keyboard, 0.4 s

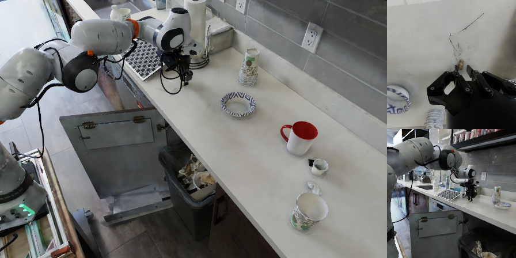R -39 808 1041, 4 100 2, -47 0 88, 34. Camera 832, 0 74 67, 100 -1 0

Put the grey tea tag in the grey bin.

> a2 f11 s2
